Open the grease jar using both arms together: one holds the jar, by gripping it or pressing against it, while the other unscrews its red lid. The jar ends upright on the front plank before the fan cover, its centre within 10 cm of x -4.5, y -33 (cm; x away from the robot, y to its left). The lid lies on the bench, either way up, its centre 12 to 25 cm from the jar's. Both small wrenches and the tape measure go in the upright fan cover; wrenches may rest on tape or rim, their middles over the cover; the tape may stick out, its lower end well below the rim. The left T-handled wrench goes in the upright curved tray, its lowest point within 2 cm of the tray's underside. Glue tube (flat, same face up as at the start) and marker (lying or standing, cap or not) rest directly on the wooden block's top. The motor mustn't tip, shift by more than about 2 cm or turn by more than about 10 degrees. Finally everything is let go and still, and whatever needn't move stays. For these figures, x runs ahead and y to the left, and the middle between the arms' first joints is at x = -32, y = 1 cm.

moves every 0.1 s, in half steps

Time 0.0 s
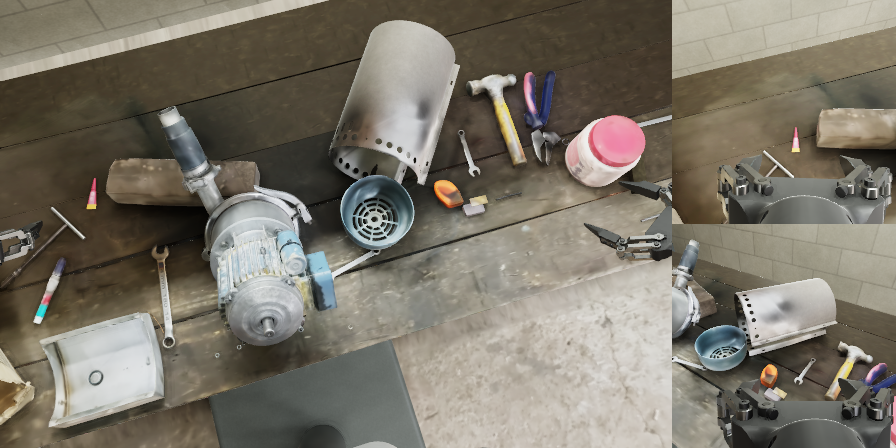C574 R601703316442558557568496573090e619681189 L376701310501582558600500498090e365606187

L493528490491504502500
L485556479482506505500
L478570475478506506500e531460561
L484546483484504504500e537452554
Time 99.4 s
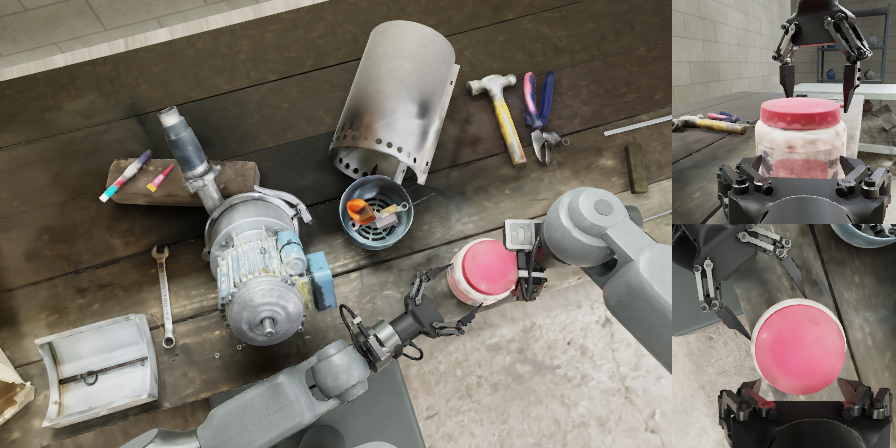C574 R577741297500600500503500600089e627643224 L561750293582514556557499418089e422736210

R496500501
R489500501
R485502502
R485502502
R491502502500498500460e498490506 L500500500500500500487
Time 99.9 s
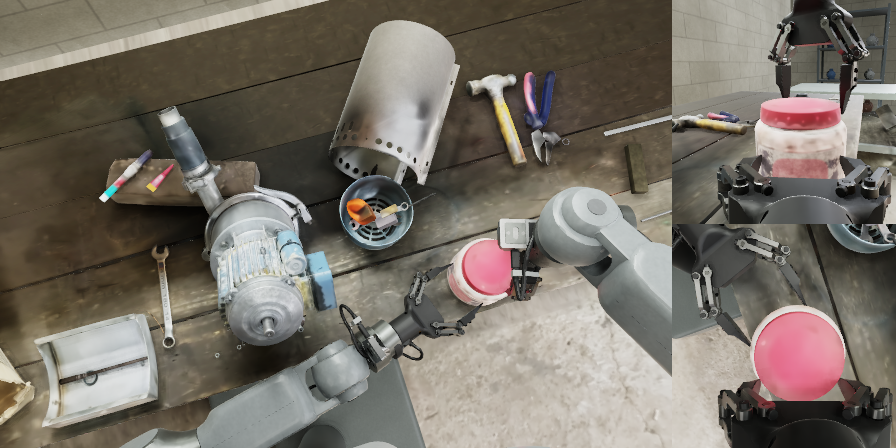C574 R575741297500600500503500600086e627643225 L561750293582514556557499418088e422736210

R496502501500498500460e498488501 L500500500500500500487e495496509
R499502498500498500460 L502498499500500500490e495496509
R497502495499500502460 L502498499502500501493
R495502496499500502460 L502498499500500500493
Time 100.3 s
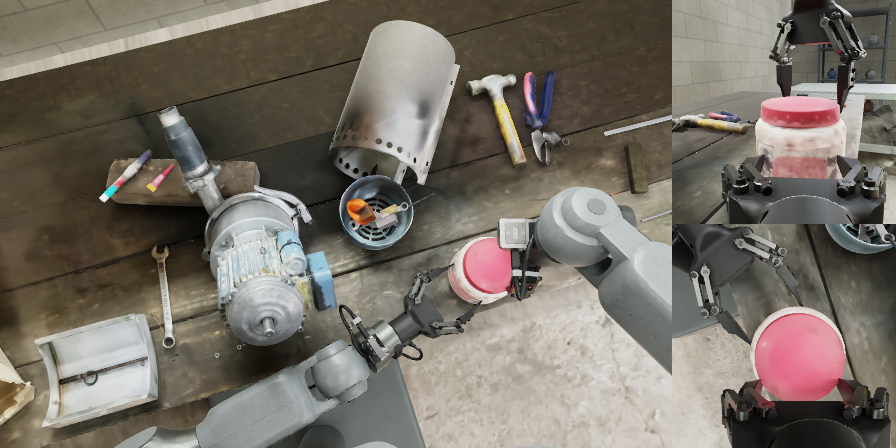C574 R575741298500600501503499600084e626642225 L561750293581514556557499418083e421736211

R495502496 L502498499500500500494
R496502499498484501490 L502498499500500500504
R495502503498468501490
R495502505500464500490
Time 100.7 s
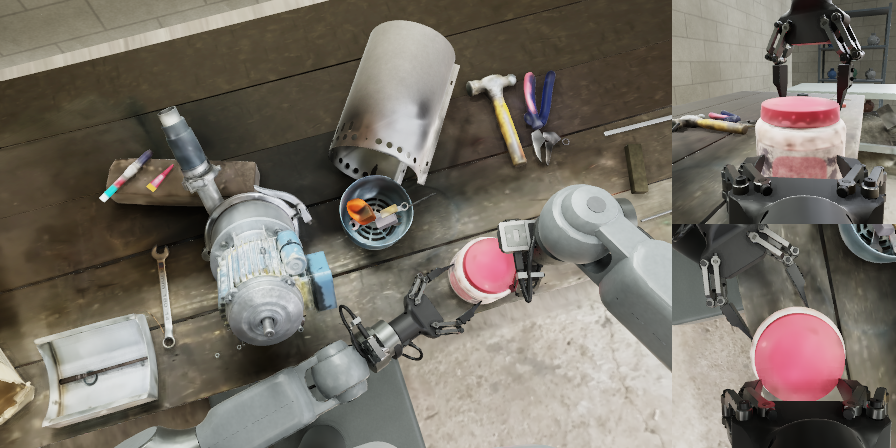C574 R575741299500600501488499599084e626642226 L561750293581514556557500418083e421736211

R495500505500464500490
R495500503498464501490
R493502504498464501490 Le494494515
R493502504498464499490e497492512 Le493494517
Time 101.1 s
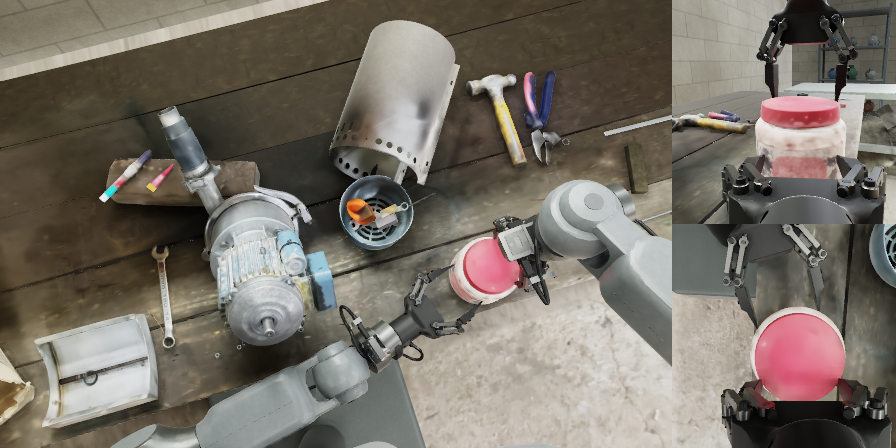C574 R575741300500600501462499593084e626642227 L561750293581514556557499418083e421736212

R493502504498464499490e497490512
R493502502498464501490
R493502502499464502490
R491502504499464502490
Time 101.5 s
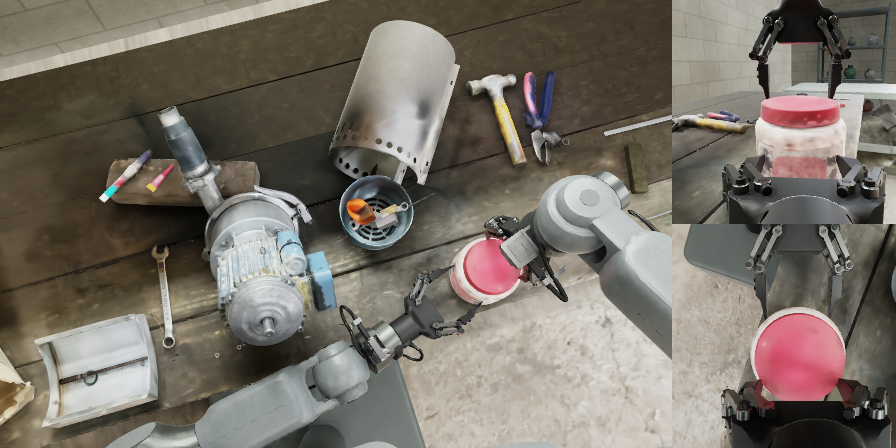C574 R574741302500600501439499579084e626642229 L561750293581514556557499418083e420735213

R491502504498464499490
R491502504498466499490
R489502503499464502490 Le494494513
R489502503499464502490e497494510 Le494494515
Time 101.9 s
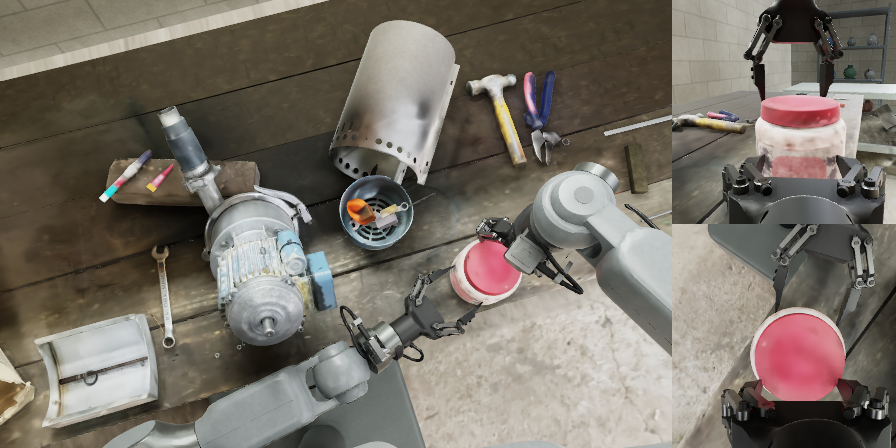C574 R573740303501600501420500560084e626643231 L562750292582514556557499418082e420735214

R489502503499466502490
R489502501499464502490 L499498504
R489502501499464502490 L499498504
R487502503498466501490 L499498504
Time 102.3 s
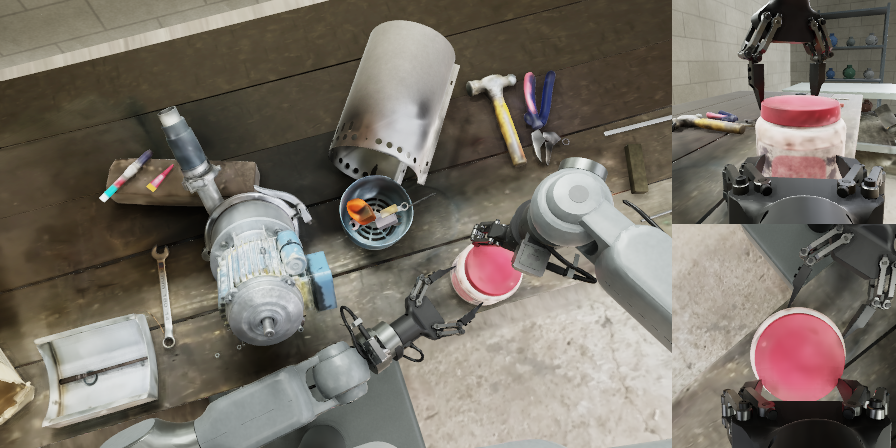C574 R571740303500600501407500536084e626643232 L562750292582514556557499418082e420735214

R487502503498466501490 L498498506
R487502503499464502490 L498498506
R487500501499464502490 L498498506
R490498499499480502490 L498498506e494494513
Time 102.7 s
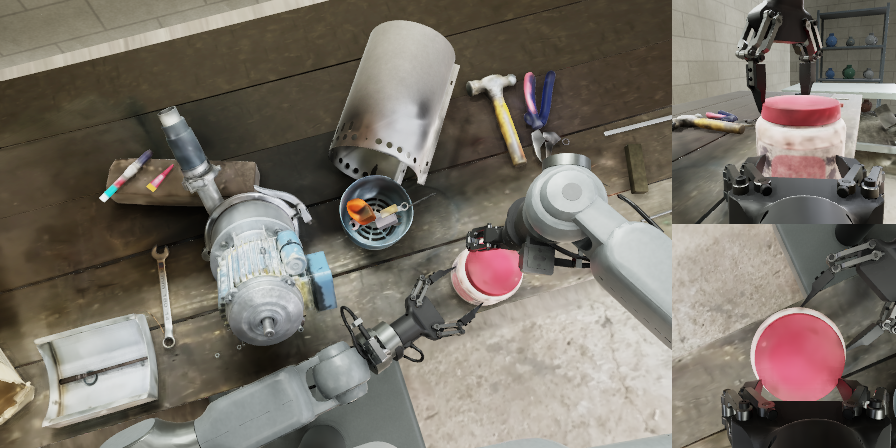C574 R570740304501600500401501512084e625644234 L562750292582514556556499417081e419734215

R492494500e497484503 L496498505e494494515
R494490500e498480501 L496498505
R497490497 L499498504
R497492497 L499498504
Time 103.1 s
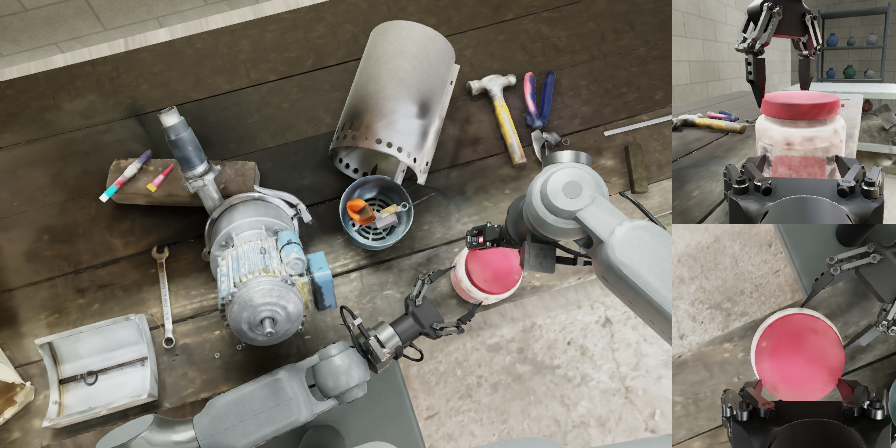C574 R569739304500600500401500511084e625642234 L562750292582514556557499418081e419734216

R497496497 L499498502
R497498497
R497500497
R497500497
R497500497
R495500496
R497500497
R497500497
R499488498
R499474498
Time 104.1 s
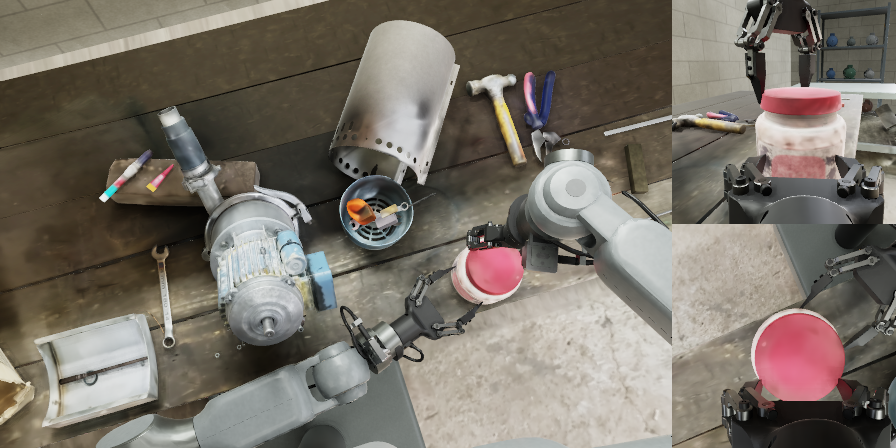C574 R569737304500600500401500511084e625641234 L562750292582514556557499418080e419734216

R503478503500502500490 L499498504
R507486506502504501490 L499498504
R531494515502512501490e496464491 L499498504500500500514
R559494525502522499490e493456488 L499502498500502500512
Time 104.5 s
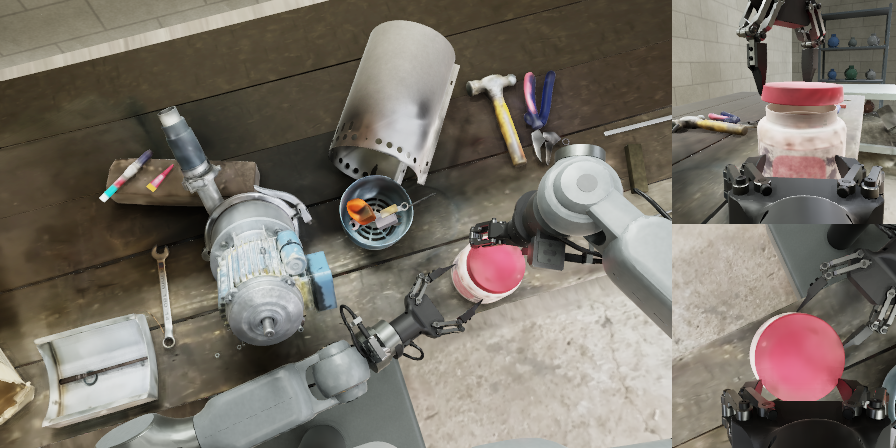C574 R571735305498600500401498516084e625638232 L562749293581513556557500418084e418734216

R585496530500528494490 L482496484499502502509
R583498531501528496490 L462490471
R580498533501526498490 L458482463498500501500
R580498533501528498490 L458482457498502501500
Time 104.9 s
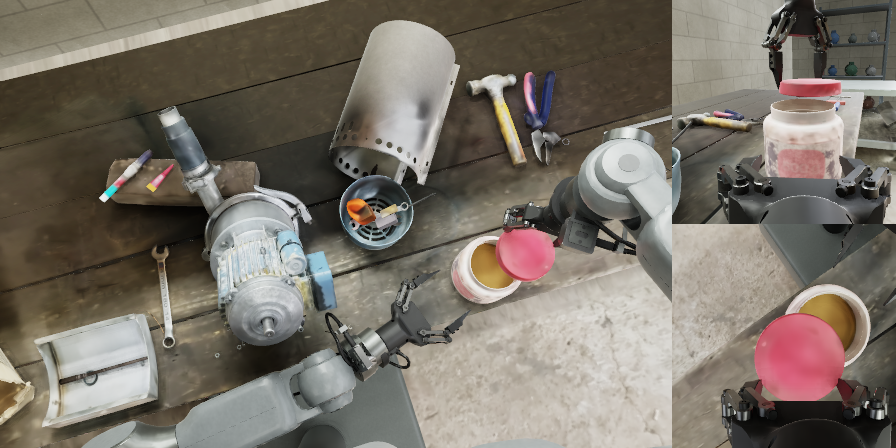C574 R586735310499600499406499533084e624634231 L554747289581515556557500418089e411732213

R580498533503528497490e494476500 L456482457498504501500e445484482
R579498530501528496490e493474502 L454486458e443482482
R580504527501526496490 L450488457499506502500
R572514526501526498490 L445492453499508502500
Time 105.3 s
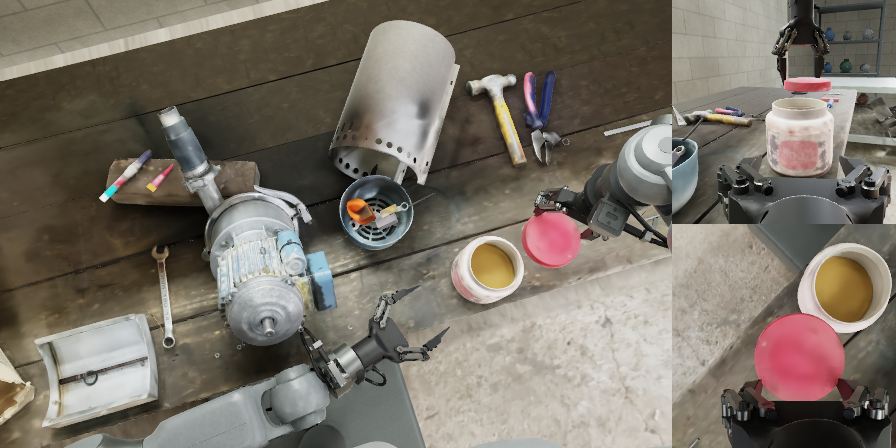C574 R599735315499600500413499550084e623631231 L543746281582517554555500417089e399729209

R564516522501526498490 L448492456500508500500
R551532518501526498490 L450490455499508498500
R546548515501526498490 L446494456498508499500
R541554509501524498490 L445494458500508500500
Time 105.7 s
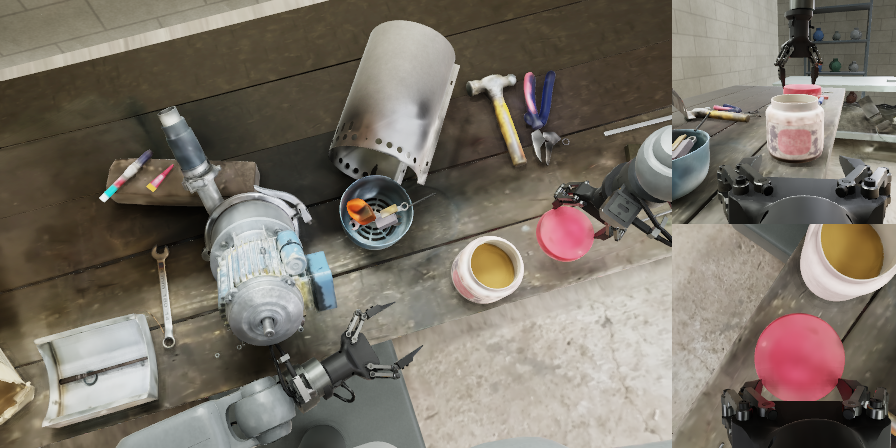C574 R608743318499600500424499564084e624634233 L532744273585517550551500414089e386722202

R539558509501524498490 L446494456500508500500
R539562509500526500490 L445496453500508500500
R537564508498526499490 L446494456500508500500
R528568506499522498490 L447494458500508500500
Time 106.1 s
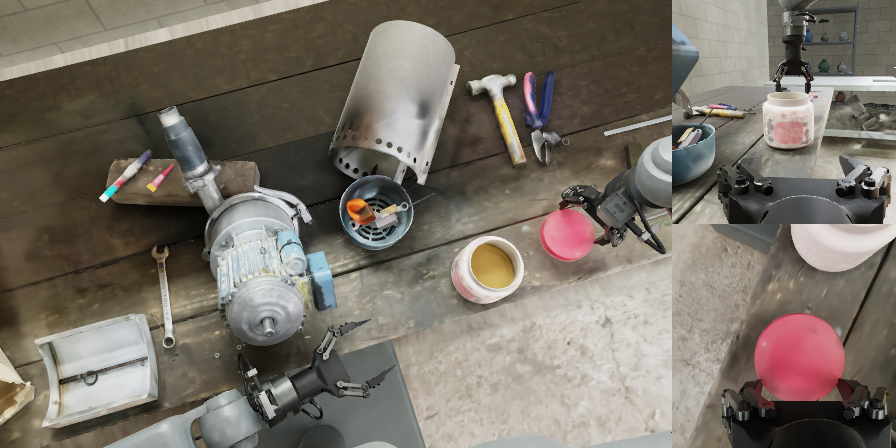C574 R614755320499600500436499577084e624639237 L520744265587517546547500412089e375713195

R515574504500518500490 L445494458500508500500
R512576501500518500490 L445498458500508500500
R512546501499512498490 L468498472
R506516500499502498514 L493500488
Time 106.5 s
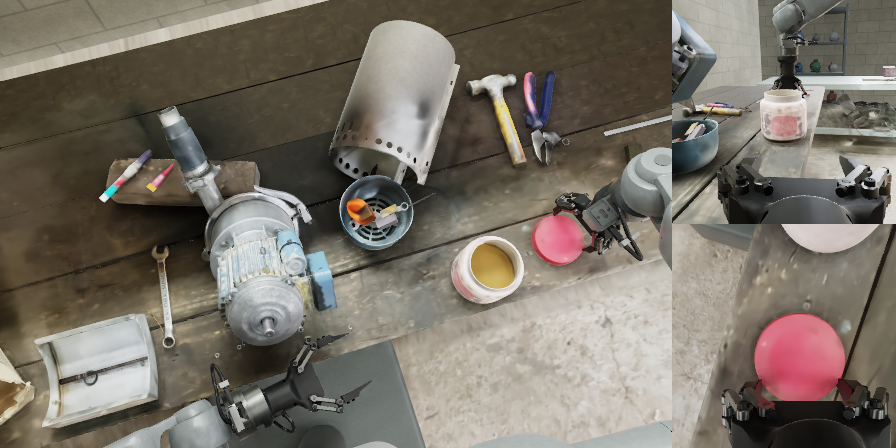C574 R615766319499600499443500582084e624644240 L511743260589517543544500410089e368705190

R509500507501500498506 L504498493
R509498507502502499505 L502500494
R507498504 L502500494
R510498503 L502500494
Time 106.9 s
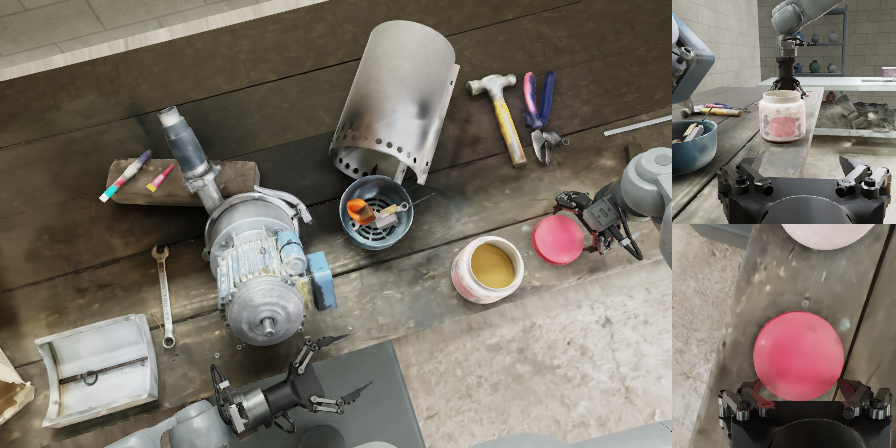C574 R616766320499600500444499583088e624644240 L511743259589517543543500410089e368705190

R506498502
R504498501
R505502504
R505506504
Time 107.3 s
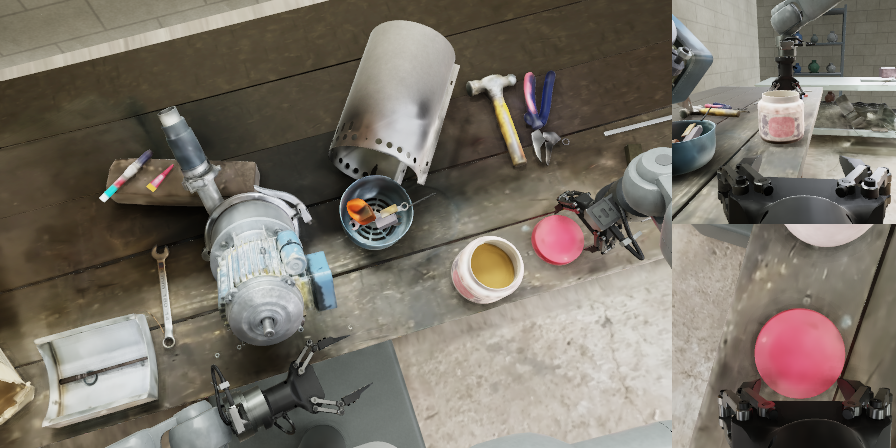C574 R617766320500600500444500583088e624645240 L511743259589517542543500410089e368705190

R509504507
R508500508
R510472509
R506454508
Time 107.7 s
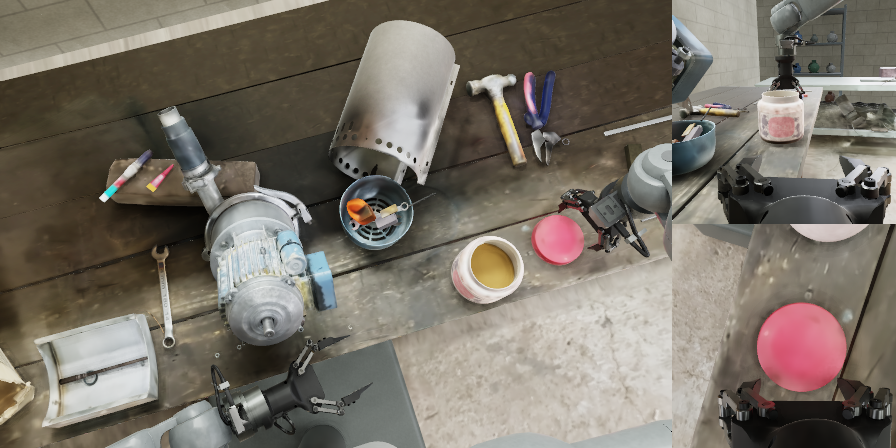C574 R618764321500600500444500583088e624645240 L511743259589517542543500410089e368705190

R506458510
R500466506
R498468501
R499468504
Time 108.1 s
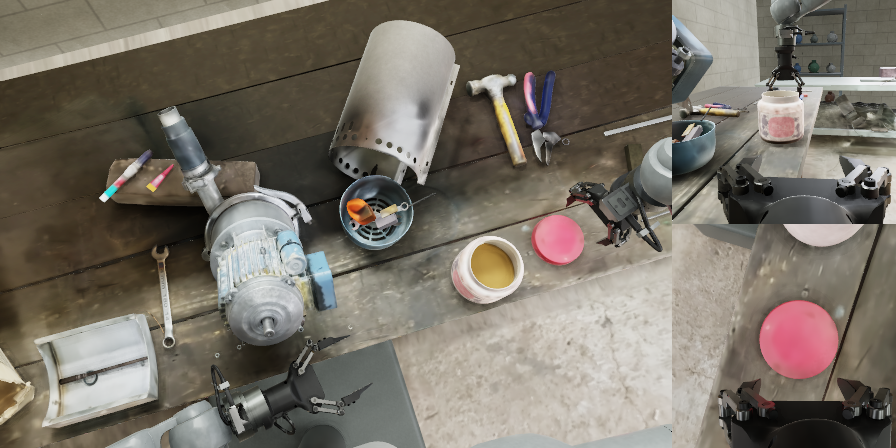C574 R619757321500600500444500583088e624642238 L511743259589517542543500410089e368705190

R499472504
R497478503
R497482503
R498486501
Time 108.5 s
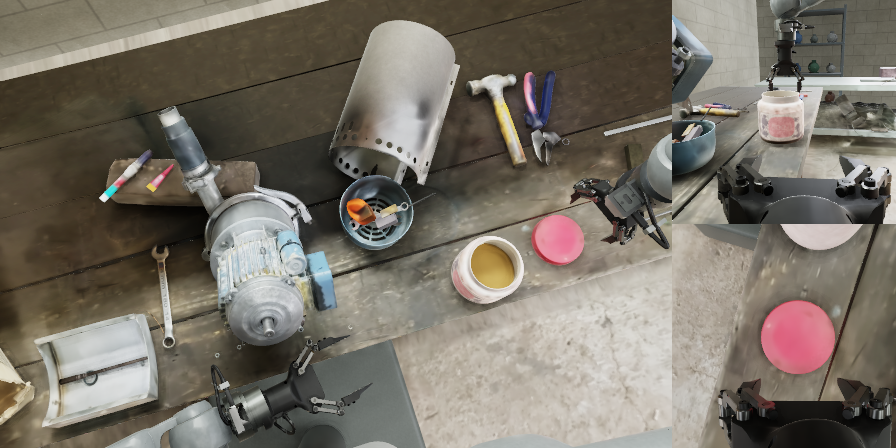C574 R619753322500600500444500583088e624640237 L511743259589517542543500410089e368705190

R498486501
R498484501
R498484501
R498490501
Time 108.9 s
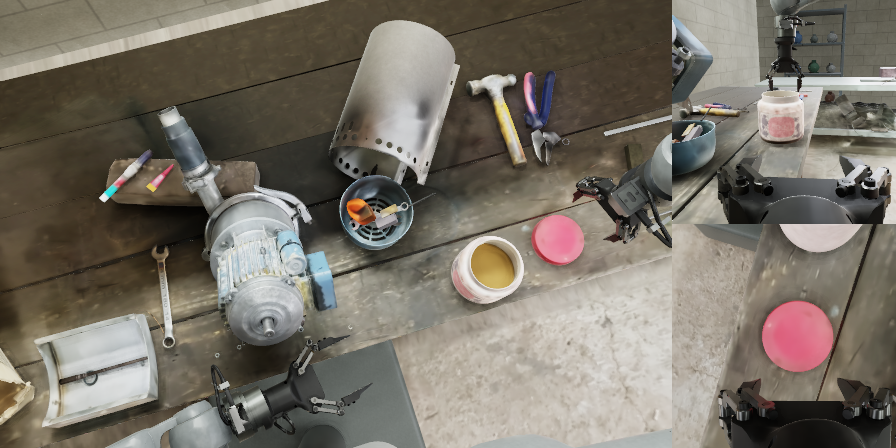C574 R619751322500600500444500583088e624639237 L511743259589517542543500410089e368705190

R498496501
R496498501
R496498501
hold
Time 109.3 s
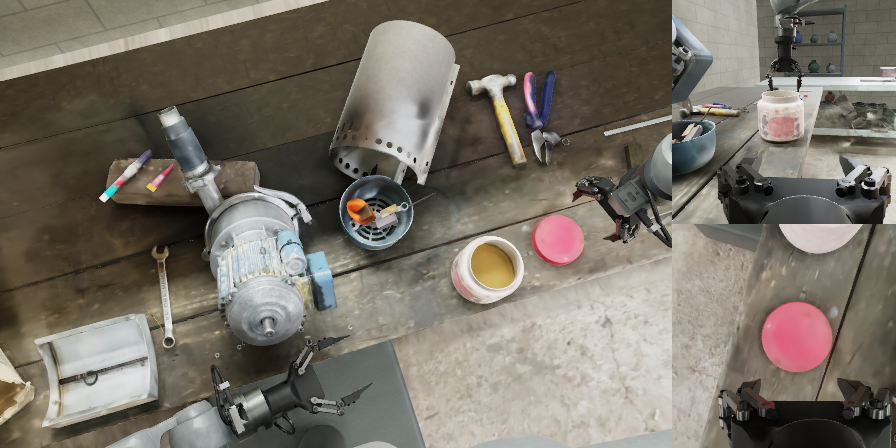C574 R619751322500600500444500583088e624639237 L511743259589517542543500410089e368705190

hold
hold
hold
hold
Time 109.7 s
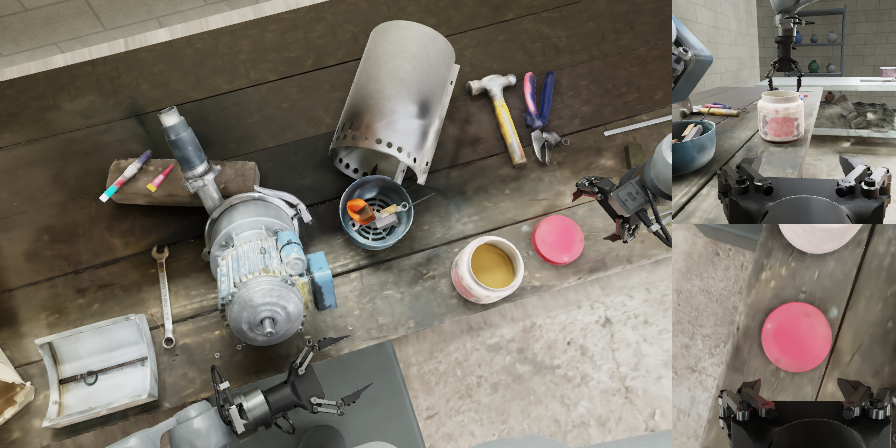C574 R619751322500600500444500583088e624639237 L511743259589517542543500410089e368705190

hold
hold
hold
hold
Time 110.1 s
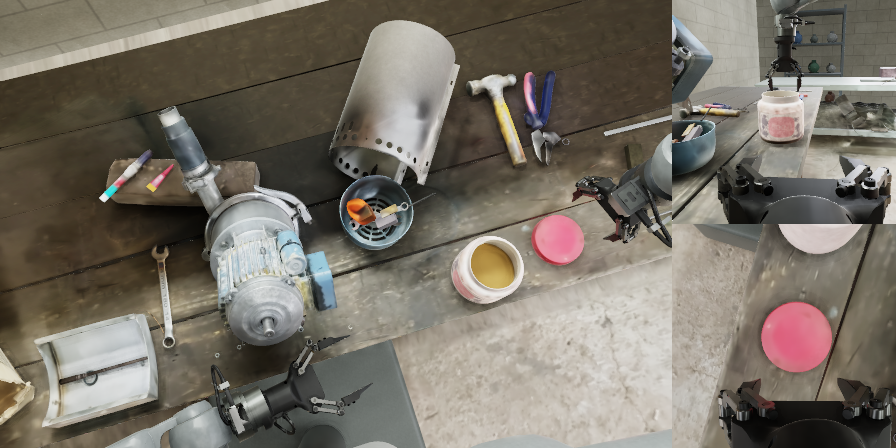C574 R619751322500600500444499583088e624639237 L511743259589517542543500410089e368705190

hold
hold
hold
hold
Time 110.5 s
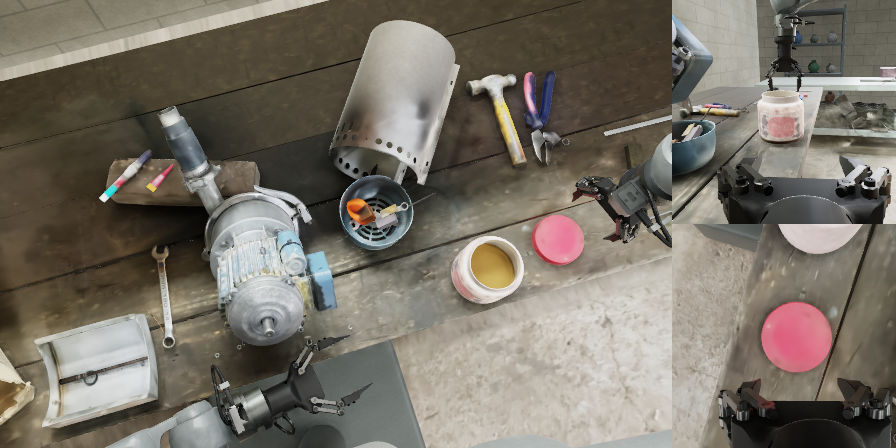C574 R619751322500600500444499583088e624639237 L511743259589517542543500410089e368705190

done
